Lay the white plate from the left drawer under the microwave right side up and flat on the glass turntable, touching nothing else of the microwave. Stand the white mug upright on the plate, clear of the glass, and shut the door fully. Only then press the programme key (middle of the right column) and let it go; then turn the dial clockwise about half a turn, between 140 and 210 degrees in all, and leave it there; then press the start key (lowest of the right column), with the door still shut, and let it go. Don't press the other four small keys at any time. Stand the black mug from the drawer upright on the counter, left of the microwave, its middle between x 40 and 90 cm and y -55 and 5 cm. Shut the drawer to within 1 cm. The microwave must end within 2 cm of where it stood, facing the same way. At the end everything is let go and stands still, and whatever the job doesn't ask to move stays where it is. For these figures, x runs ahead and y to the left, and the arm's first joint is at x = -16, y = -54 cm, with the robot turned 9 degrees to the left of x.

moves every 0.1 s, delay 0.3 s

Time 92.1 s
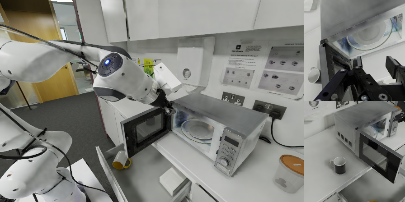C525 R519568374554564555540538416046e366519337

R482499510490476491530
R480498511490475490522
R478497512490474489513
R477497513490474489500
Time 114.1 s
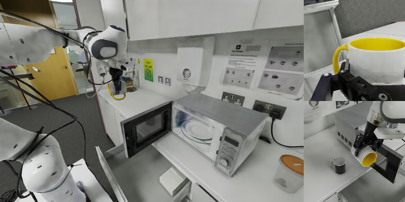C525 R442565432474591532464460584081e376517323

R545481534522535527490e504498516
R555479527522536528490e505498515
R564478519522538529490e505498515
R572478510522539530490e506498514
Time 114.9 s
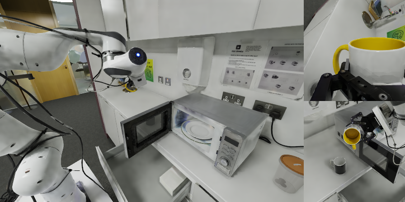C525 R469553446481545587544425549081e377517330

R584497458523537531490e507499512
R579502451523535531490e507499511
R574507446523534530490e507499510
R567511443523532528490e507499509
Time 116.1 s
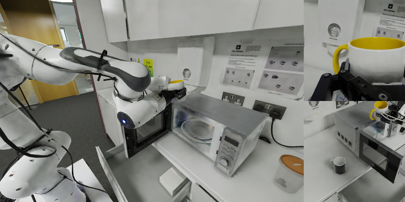C525 R533555398565496576574484435081e381516337

R506505498506503507490e504500503
R504502504505501506490
R502501507504500505490
R502500508504500504490
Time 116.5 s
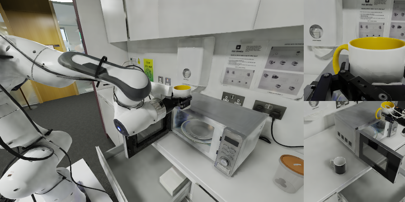C525 R537558389574495567567496426081e381516338

R502500507503499504490
R502500507503499503490
R502500506503499503490
R503499504
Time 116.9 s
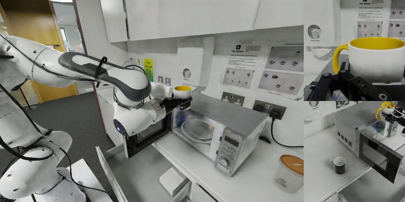C525 R537559389575496566566498425081e381516338

R504499502
R504499501
R504499500
R502499500
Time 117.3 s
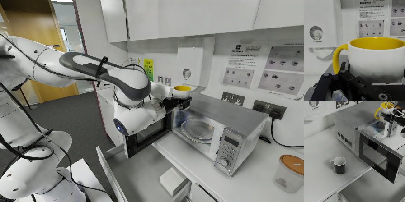C525 R537559390574496567567502426081e382516338

hold
hold
hold
hold
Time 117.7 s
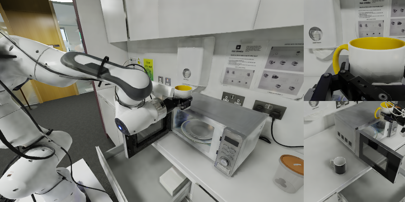C525 R538559390574496567567502426081e383516338

R500515501
R501530501
R501544502
R500541502
R500543502
R499542501499499497490
R499545501499499496490
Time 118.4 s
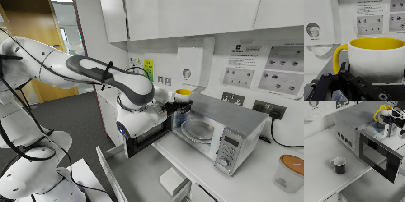C525 R539566391575498566566504425081e386515339

R497537501499499496490
R497538502500499496490
R497539502500499496490
R497544502500499496490
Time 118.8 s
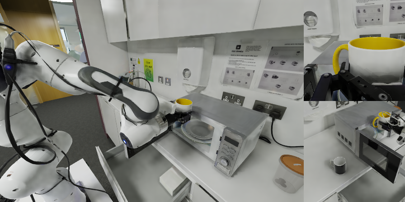C525 R540579391575499566566504425081e393515339

R497536502500499496490
R499538502500499496490
R500539503500499496490
R501543504500499496490
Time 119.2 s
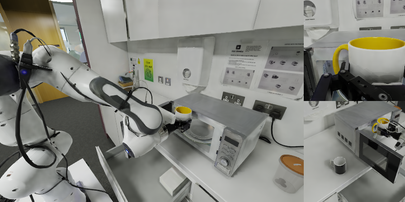C525 R541591392575499566566504425081e401516339

R500534504500499496490
R509530510500500496490
R518525515500500496490
R522520518500499496490
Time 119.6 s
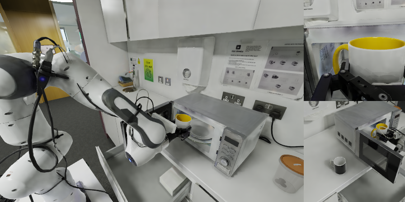C525 R542605392575500566566504425081e412518339

R529515524500499496490
R534511528500499496490
R529507526500499496490
R531506528499499497490
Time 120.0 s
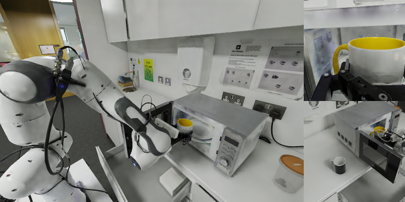C525 R546611395575500566566504425081e421521339

R533506529498499497490
R528505525497500498490
R531505527497500498490
R533507528497500498490
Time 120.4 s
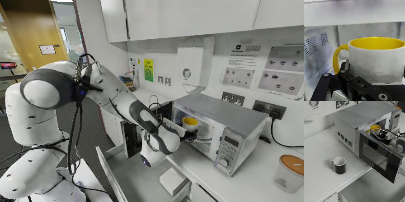C525 R555613402575497566566504425081e430525340

R525506522498500498490
R524508522498500498490
R524510521497500498490
R523511520497500498490
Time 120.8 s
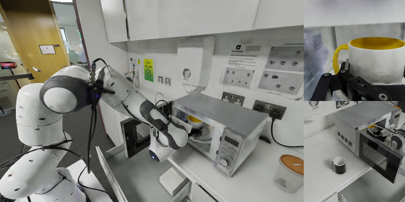C525 R566613409575497566566504425081e438530341

R522511520497500498490
R516509516497500498490
R513510514497500498490
R510510513497500498490
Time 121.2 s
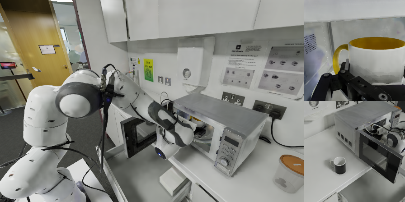C525 R572615413575497566566504425081e443534343

R508509511497500498490
R506509510497499498490e510510500
R505509510497499498490e510509499
R505509509497499498490
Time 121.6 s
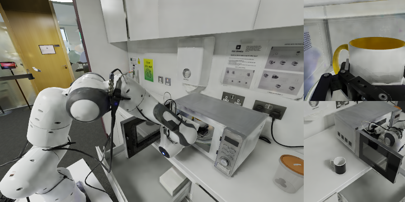C525 R576617416575497566566505425081e447537344

R503508506497499497490
R502509505497499497490
R501510505497499497490
R499507505497499497490
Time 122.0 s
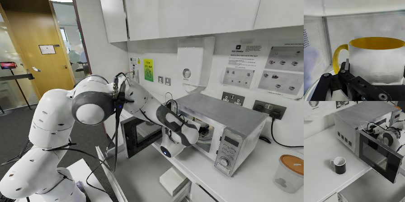C525 R578619418575497566566505425081e449540344

R498505504497499497490
R498502504497499497490
R497501504497499497490
R497501504497499498490
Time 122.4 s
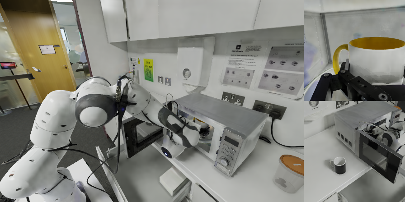C525 R579621418575497566566505425081e451541344

R497502503498499498490
R497502502
R498502501
R498502501
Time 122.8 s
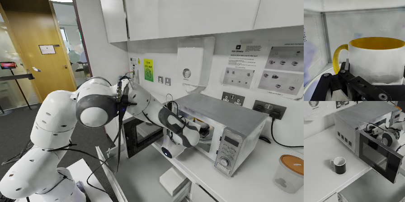C525 R579621419575497566566502425081e451541344

R498502500
R498502500
R498502500
R498502500
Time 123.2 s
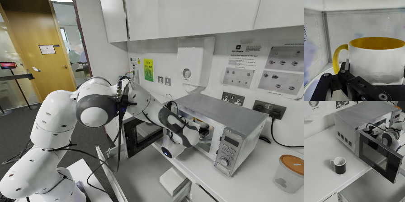C525 R579621419575497566566501425081e451541344

R498502500
R498502500
R498502500
R498502500500499500514
R498501500499499500507
R497501500499500500507
R498501499
R491500493
R485498487
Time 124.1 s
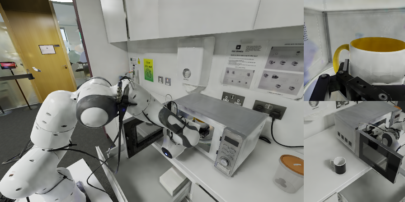C525 R579621419574497567567501426088e451542344

R478496480
R473492474
R466489469
R459487466
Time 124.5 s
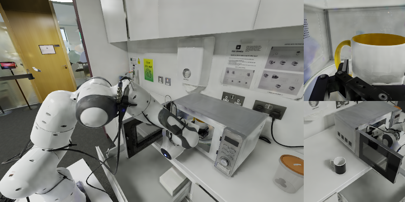C525 R577623418574497567567501426088e451541344

R462487470
R459487470
R457487470
R458487471
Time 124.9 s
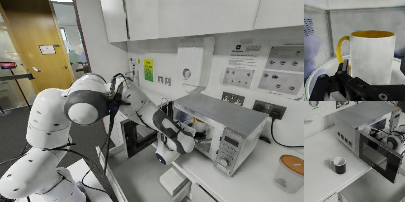C525 R570623411575497566566501425088e447536341

R456483470499499501500
R456479469498498501500
R459476471
R462459473496494501500
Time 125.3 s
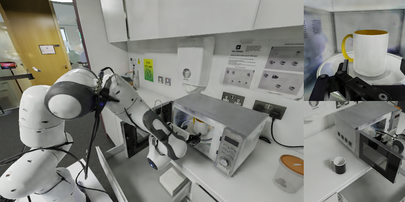C525 R560622404574497567567501426088e439530339

R465443476493491502500
R471428479490487503500
R475421480487487504500
R478419482486487504500
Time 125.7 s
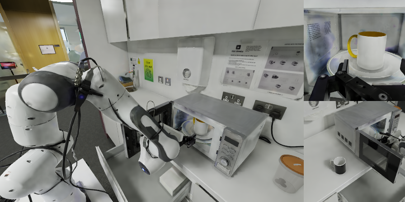C525 R549615397569500572572497431088e426523337

R480420483485488504500
R484422484485488504500
R488423484485489504500
R495445487490494503500
